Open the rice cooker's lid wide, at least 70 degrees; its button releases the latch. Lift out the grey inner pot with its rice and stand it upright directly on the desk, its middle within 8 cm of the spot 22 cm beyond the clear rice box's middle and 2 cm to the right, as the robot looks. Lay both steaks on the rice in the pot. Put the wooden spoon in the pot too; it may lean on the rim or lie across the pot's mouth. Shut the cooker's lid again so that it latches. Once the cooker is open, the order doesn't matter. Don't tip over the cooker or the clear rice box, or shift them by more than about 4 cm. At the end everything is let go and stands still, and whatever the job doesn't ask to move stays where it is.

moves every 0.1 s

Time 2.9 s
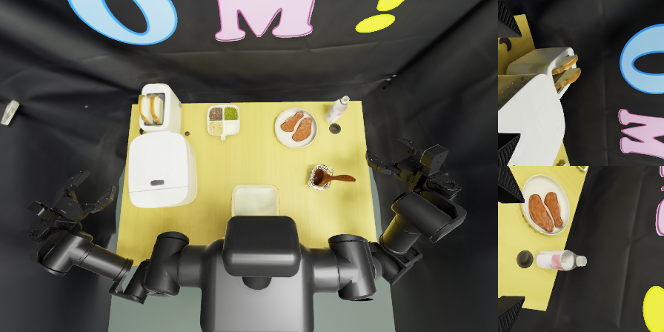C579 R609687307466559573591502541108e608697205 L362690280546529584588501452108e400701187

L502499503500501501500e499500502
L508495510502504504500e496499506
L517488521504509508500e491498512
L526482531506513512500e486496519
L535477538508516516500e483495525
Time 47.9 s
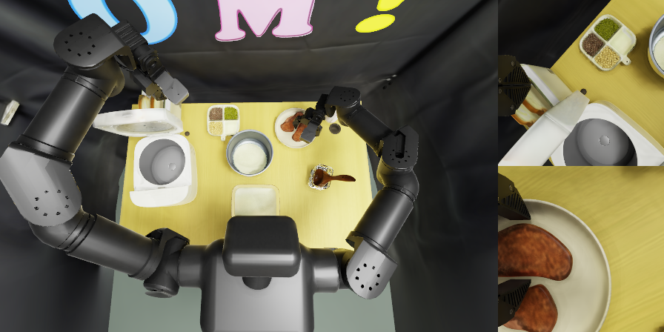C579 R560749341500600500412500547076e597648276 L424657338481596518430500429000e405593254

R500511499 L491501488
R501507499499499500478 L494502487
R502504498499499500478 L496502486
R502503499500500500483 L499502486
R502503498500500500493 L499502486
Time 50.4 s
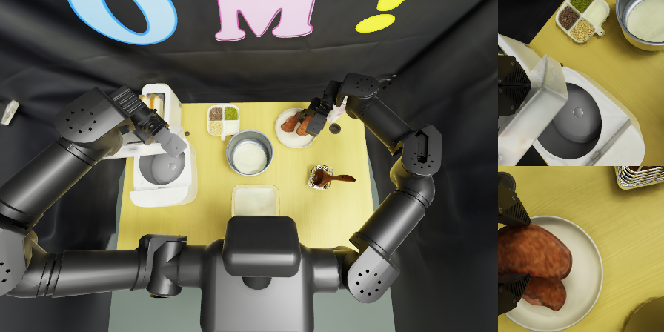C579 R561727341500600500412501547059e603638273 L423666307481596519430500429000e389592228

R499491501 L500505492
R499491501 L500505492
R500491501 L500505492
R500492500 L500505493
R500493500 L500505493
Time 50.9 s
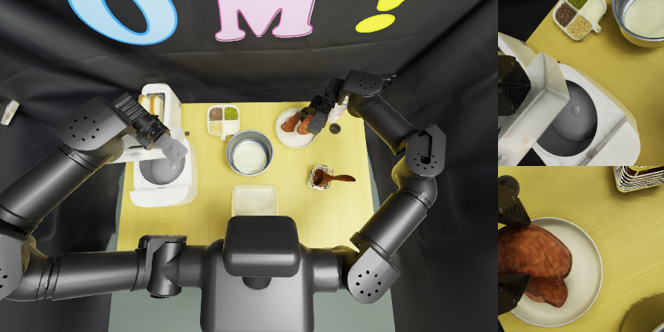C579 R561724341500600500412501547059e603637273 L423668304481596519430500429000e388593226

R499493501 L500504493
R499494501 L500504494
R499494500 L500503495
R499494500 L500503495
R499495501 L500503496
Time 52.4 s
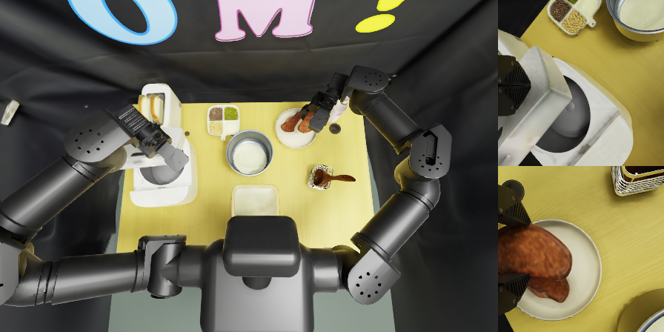C579 R561718341500600500412500547059e603635273 L423671300481596519430500429000e386594223

L500501498
hold
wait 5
R484500498500495500500e494499504
R444499488500482500500e479498514
R398499469501466500500e461496524
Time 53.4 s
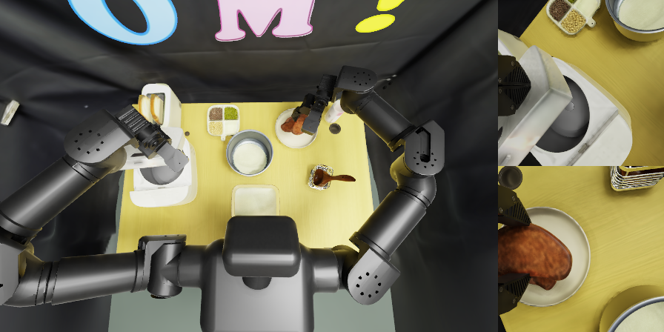C579 R546717337500600500405500532059e598634275 L423671299481596519430500429000e386594223

R373500448500456500500e447495528
R379501431499455500500e442496525
R404502431499461500500e449498518
R443503450500475500500e467499510
R477502478500490500500e487500503
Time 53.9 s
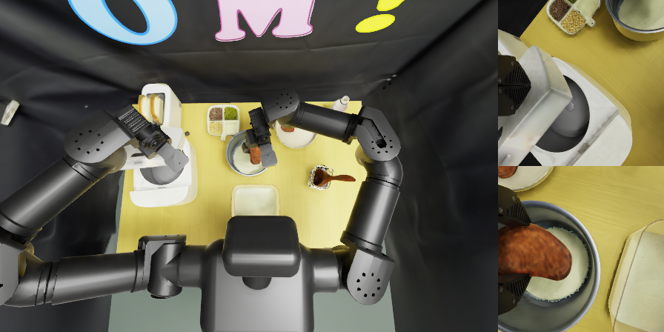C579 R501717310500600500404500472059e576632285 L423671299481596518430500429000e386594223

R496501495
hold
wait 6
R500505502 L500504496
R501509504 L500508492
R501513503 L500510490
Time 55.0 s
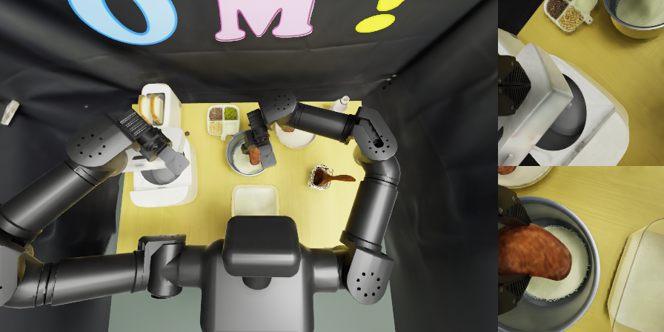C579 R500719310500600500404501471059e575633285 L423673297481597518430500429000e385595222

R501514502 L500510491
R501514501 L500510491
R501514500 L500510491
R500514500 L500510492
R500514500 L500510492
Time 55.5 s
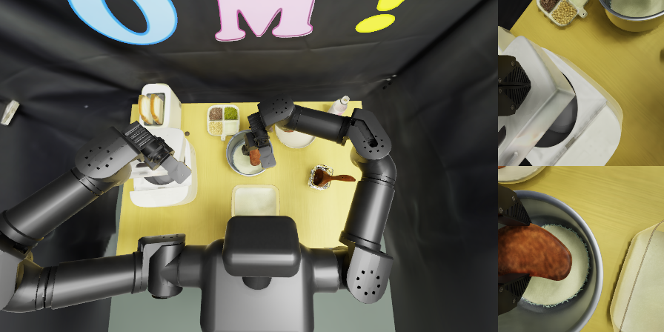C579 R501726310500600500404501471059e574637286 L423678292481597518430500429000e383597219

R500514500 L500511492
R500515500 L500511493
R500515500 L499511493
R500514500 L499512494
R500514500 L500512494
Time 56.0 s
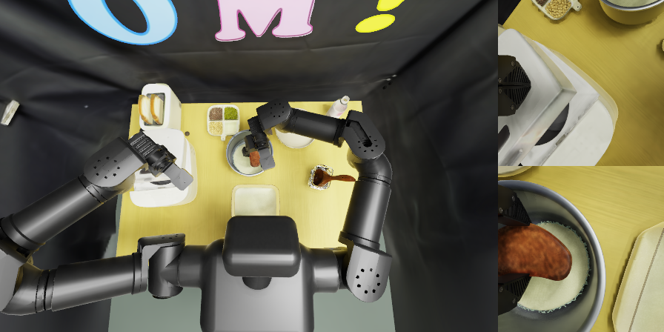C579 R501733310500600500404501471059e573640286 L423684288481597518430500429000e382598218

R500514500 L500512494
R501515500 L500512494
R501515500 L500512494
R500514500 L500512495
R500514500 L500513495
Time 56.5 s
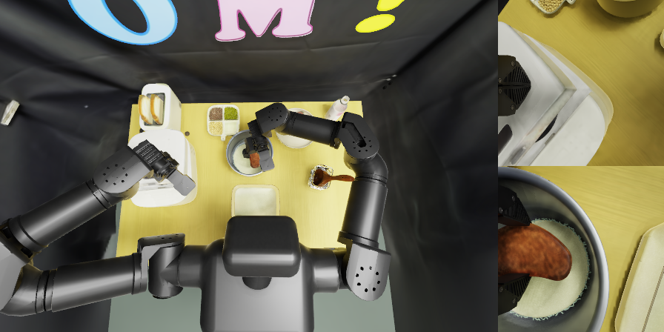C579 R501740310500600500404501471059e572644286 L423691285481597518430500429000e381599217

R500514500 L499513495
R501514499e500512499 L499513494
R500512500e500512499 L499512495
R500511500 L499512495
R500510500 L499512496
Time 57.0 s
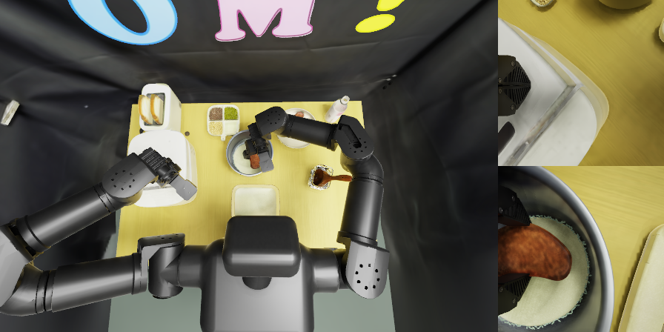C579 R501745311501600500404501471059e571648286 L423696282481597518430500429000e380600217

R500509499 L499512497
R499506499500500500514 L499511497
R498503500500500500508 L500510497
R497501500500500500512 L500509497
R499501500500500500507 L499509498
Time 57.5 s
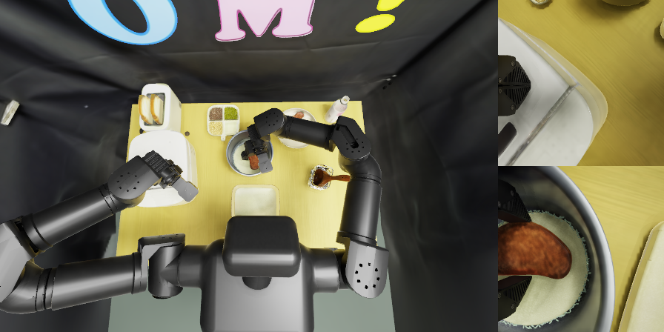C579 R500748310500600500404500470068e570650286 L423700282481596519430500429000e380600218

R499496500500500500505 L499509498
R500491501 L499509498
R500487501 L499509498
R500485501 L500509499
R500485501 L500502499
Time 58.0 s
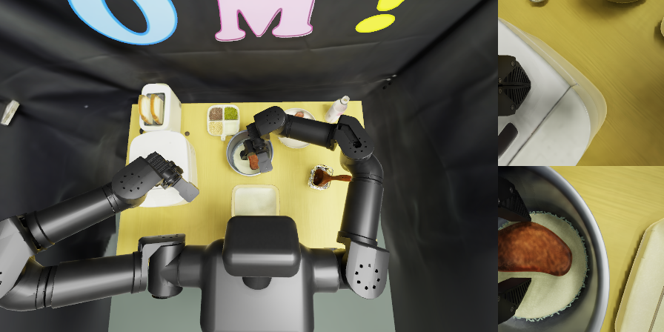C579 R499743309501600500405500470073e571647286 L423703281481596519430500429000e380600219

R499485502e504498499 L499497499e504494497
R499485502e504498499 L499492499e504493493
R498487499 L498487502
R499487499 L495487502501500500540
R499485501 L493488501501500500540
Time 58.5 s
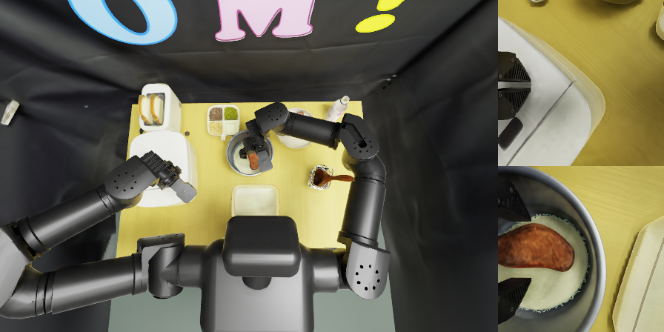C579 R499736309501600500404500470073e572645286 L422699280482597518429500429017e381599216

R499485501 L490491500501500500540
R500485501 L488493500501500501524
R500485501 L487494499501499501512
R499486501 L487494499501499500505
R499491501 L491496501
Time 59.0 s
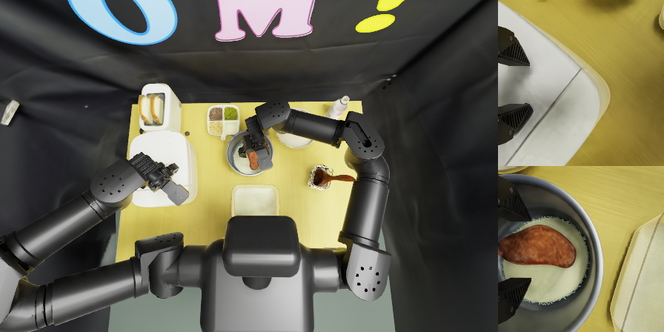C579 R498730309500600500404500470073e573642286 L417696278482597518430500429049e381598208

R500491501 L492494501
R500488501 L490493500
R499485501 L490489501
R499485501 L492487501e506493489
R500485501 L495486502e507493491
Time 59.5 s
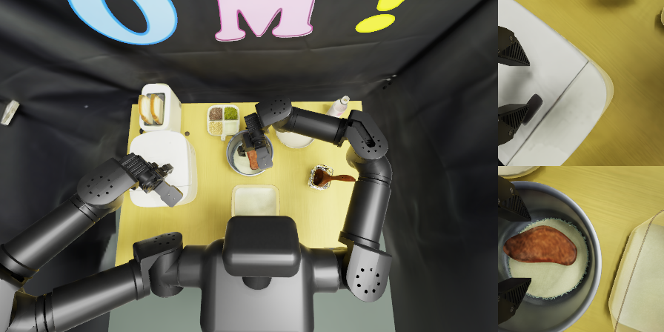C579 R498724309501600500404500470073e573639286 L414692277482597517430500429049e383597203

R500485502 L497486503
R500486502 L498486503
R500487501 L498487503
R501492501 L499491503
R500496501 L499496503
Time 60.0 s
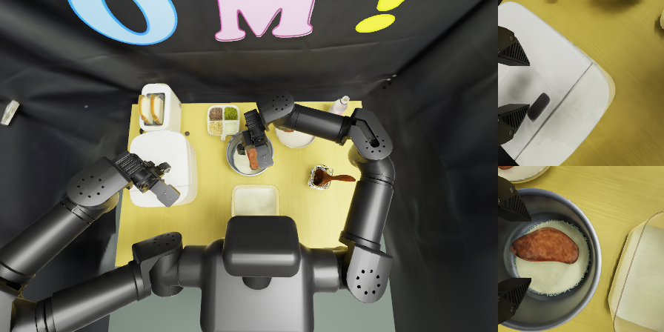C579 R498719309500600500404500471073e574637286 L414687277482597518430500429049e384596201

L499498502
L498498502
L498498502
L498499502
L499499502
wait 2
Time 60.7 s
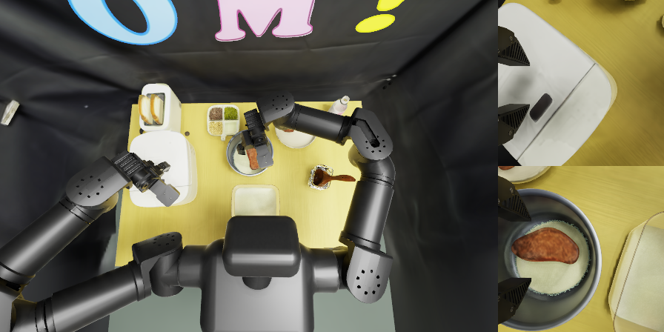C579 R498718309500600500404500470073e575637285 L413687278482597518430500429049e384596201

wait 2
R505499513501506501500e505503499
R519496545503523502500e515511497
R546494580503543503500e527519493
R578497592501556503500e535524489
R604503581498559501500e536525485
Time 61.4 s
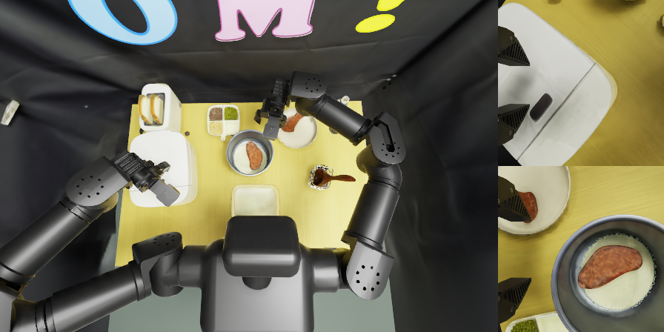C579 R521716341500600504406498534073e584643283 L413687278482597518430500429049e384595201

R604509554496551500500e531521485
R573509526496533501500e521514489
R530506508498513501500e508506495
R505503501499503500500
hold
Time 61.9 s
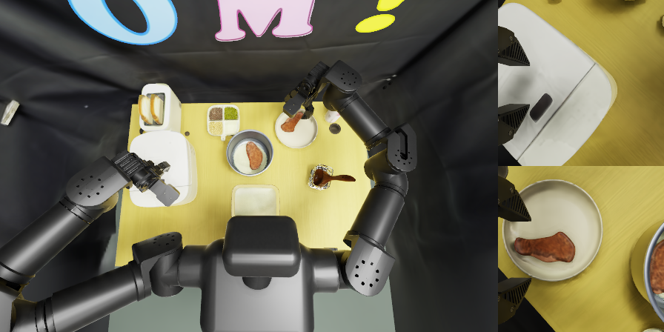C579 R545718352500600500426500567073e592648279 L413687278482597518430500429049e384595201

hold
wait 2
R500506500500500500494
R500510500500500500494
R501514500500500500495
R500514500
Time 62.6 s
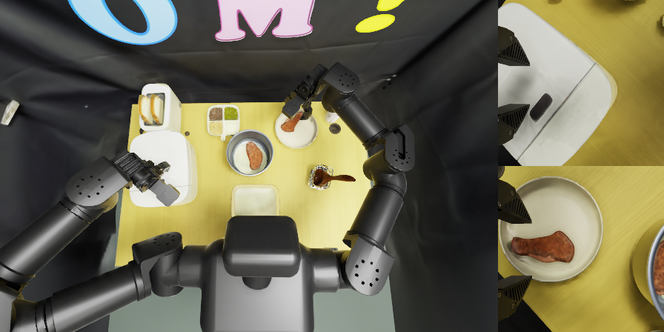C579 R545722352500600500426500568067e592649279 L413687278482597518430500429049e384595201

R500515499
R500515499e499498501
R501515499e499497501
R502512501
R500512501
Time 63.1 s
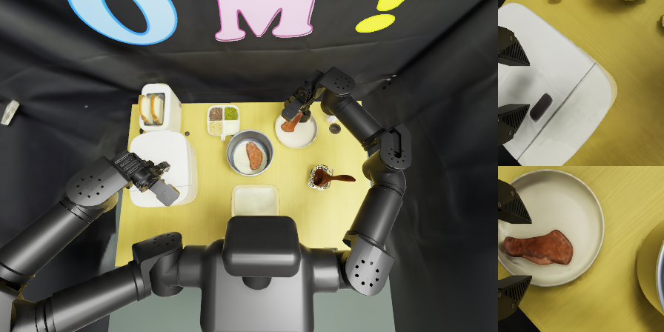C579 R545728352500600500426500568067e591650279 L413687278482597518430500429049e384595201

R500513500
R501515499
R500514499
R500515499
R500515500
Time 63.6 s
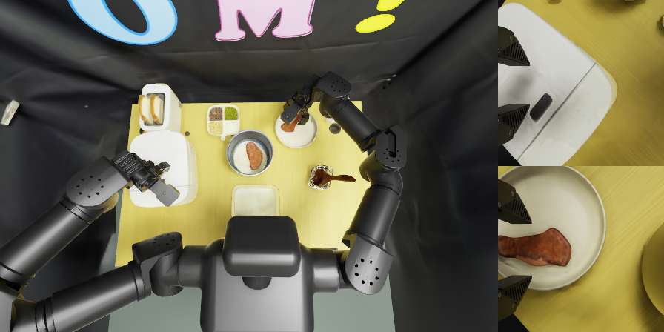C579 R545735352500600500426500568067e590653279 L413687278482597518430500429049e384595201

R500515499
R500514499
R500514499
R500514500
R500515500
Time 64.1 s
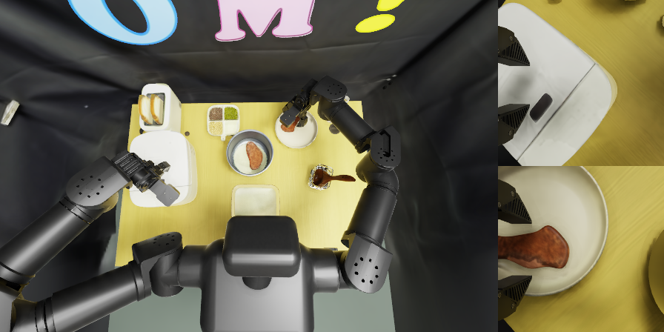C579 R545741352500600500426500568067e588655280 L413687278482597518430500429049e384595201

R500515499
R500514499
R500513499
R500512500
R500511500
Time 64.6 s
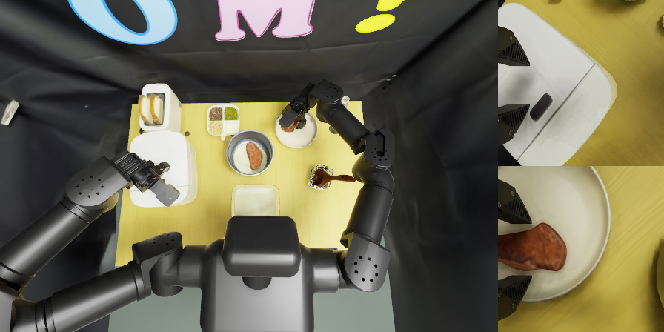C579 R545747352500600500426500568067e586658280 L413687278482597518430500429049e384595201

R500510500
R500510499
R500507499500500500475
R500503499500500500475
R500501500500500500481
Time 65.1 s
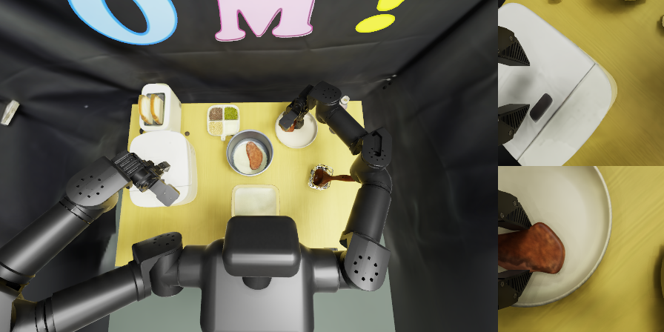C579 R545750352500600500427500568050e585659280 L413687278482597518430500429049e384595201

R500502500500500500492
R500496500500500500493
R500490500500500500493
R500486500
R499484502
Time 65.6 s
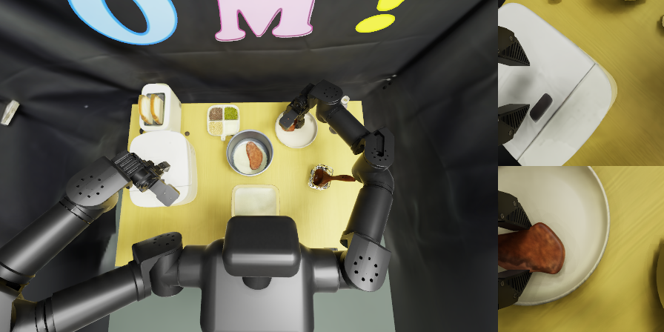C579 R546748351500600499427501568050e586658280 L413687278482597518430500429049e384595201

R499484501
R499483501
R500483502
R500484502
R500484502
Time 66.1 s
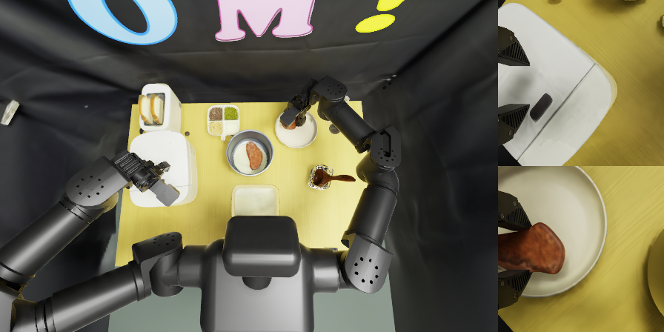C579 R546740351500600499427501568050e589655279 L413687278482597518430500429049e384595201

R499484501
R499484501
R499484501
R500483502
R500483502
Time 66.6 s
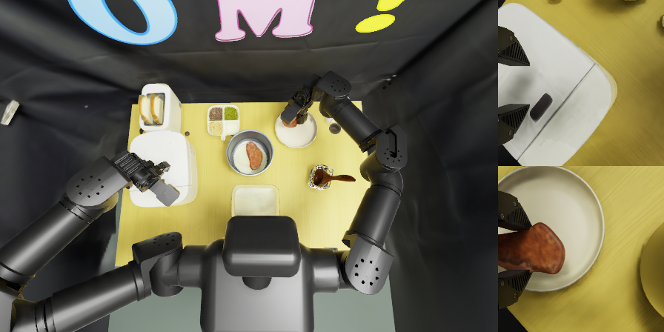C579 R546733351500600499427501568050e590652279 L413687278482597518430500429049e384595201

R500484502
R499484501
R499484501
R500484501
R500484501
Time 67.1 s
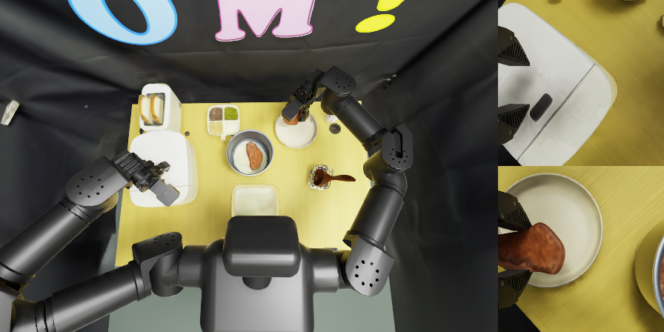C579 R546726351500600499427501568050e592649279 L413687278482597518430500429049e384595201

R500483502
R499483502e502486501
R499484501e502485500
R502484502
R501484501
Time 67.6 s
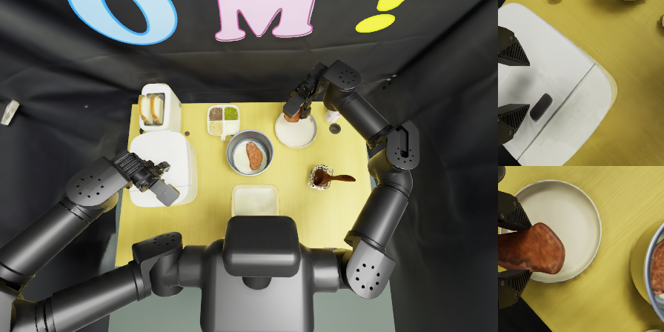C579 R545719351500600499427501568050e592644279 L413687278482597518430500429049e384595201

R500490501
R499495501
hold
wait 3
R477498493501492500490e494499503
R423498470501474500490e476497511
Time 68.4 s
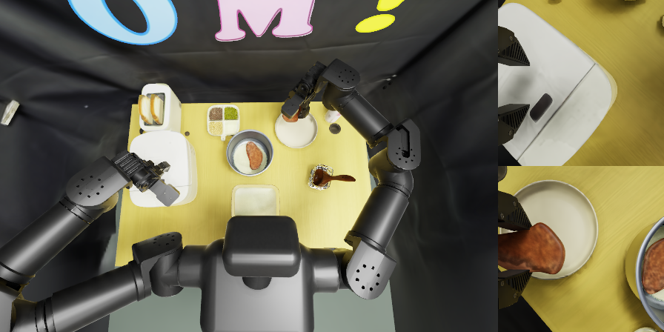C579 R543717351500600500425500566049e592643279 L413687278482597518430500429049e384595201

R369498434501453500490e455494518
R408499448500466501490e467495513
R419501433500465500490e466495510
R420503414500459499490e461494509
R426502414499462500490e461494508
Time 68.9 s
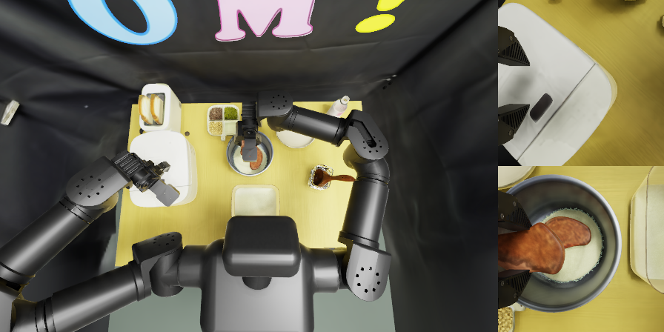C579 R492716316499600500400499500049e572640286 L413687278482597518430500429049e384595201

R475501464500485499490e485497503
R497501494
hold
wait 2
R500505500
R500510500
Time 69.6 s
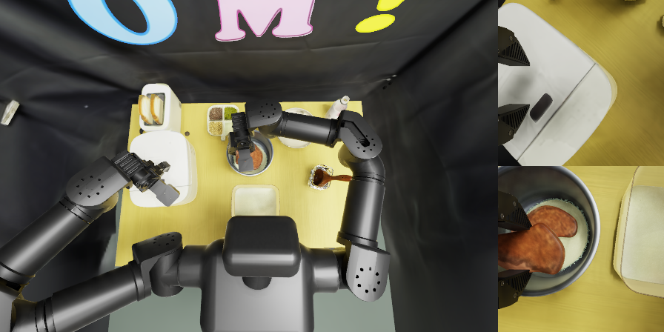C579 R486717307500600500401500487049e568640287 L413687278482597518430500429049e384595201

R500514499
R500515499
R500515499
R500515499
R500515499
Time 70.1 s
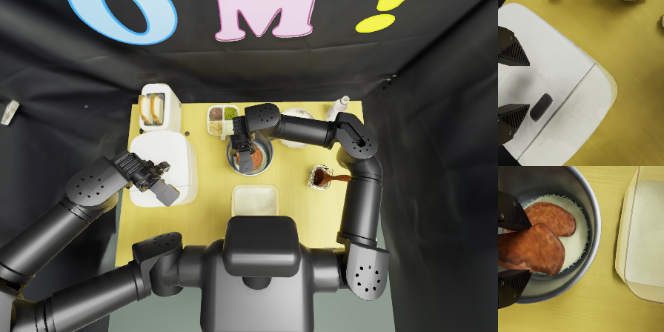C579 R487724307500600500401500487049e568643287 L413687278482597518430500429049e384595201

R499514499
R499514499
R500515499
R500515499
R500515499
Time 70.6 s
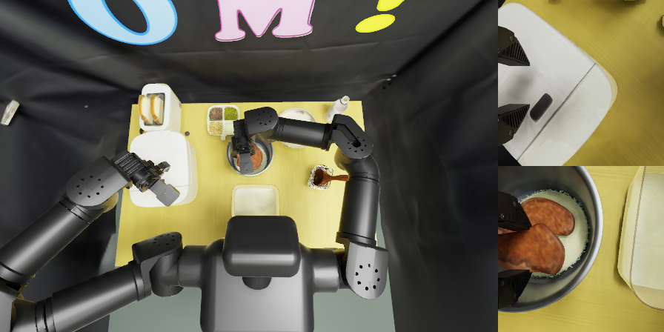C579 R487731307500600500401500487049e567646286 L413687278482597518430500429049e384595201

R499515499
R500515499
R500515499
R500515499
R499515499
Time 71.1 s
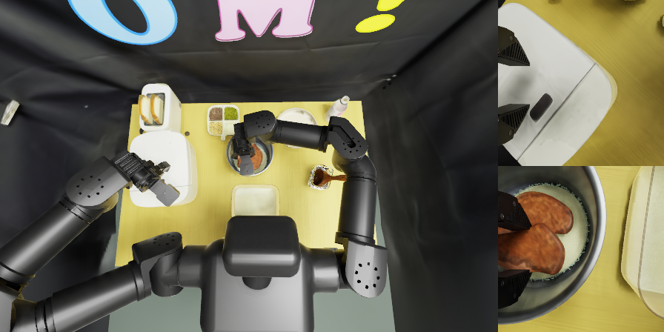C579 R487738307500600500401500487049e566650286 L413687278482597518430500429049e384595201

R499514499
R500512499
R500511498e500511498
R499511499e500512498
R499511498
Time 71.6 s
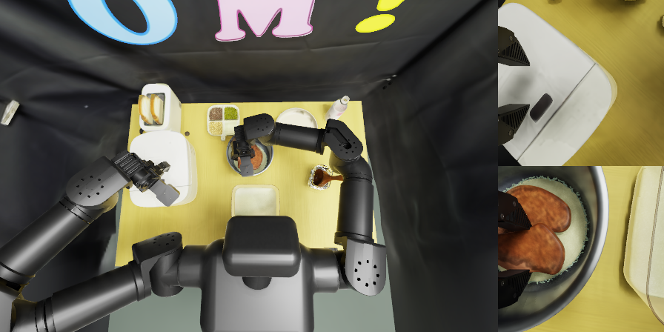C579 R487743307501600500401501487049e565653286 L413687278482597518430500429049e384595201

R501506499500500500514
R502503499500500501505
R502501500500500501509
R503501500500500500505
R501496499
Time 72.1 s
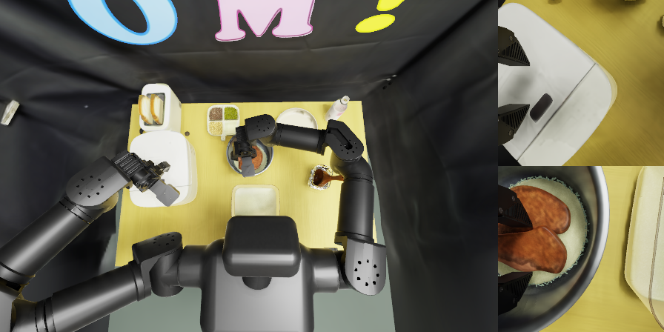C579 R487744307500600500401500487059e566654285 L413687278482597518430500429049e384595201

R501492499
R500488500
R500487501
R501486501
R501486501
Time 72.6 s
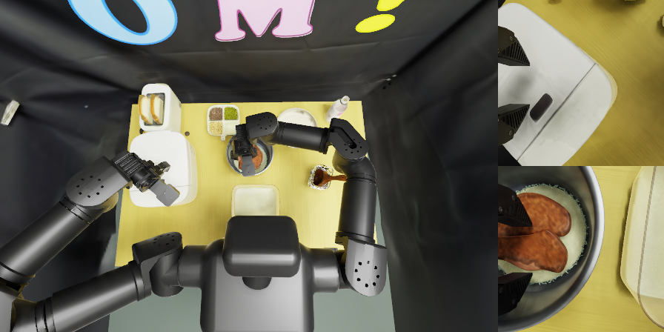C579 R488739307500600500401500487060e568652286 L413687278482597518430500429049e384595201

R501486501e504500500
R501486501e504500500
R500488499
R501488499
R501486501
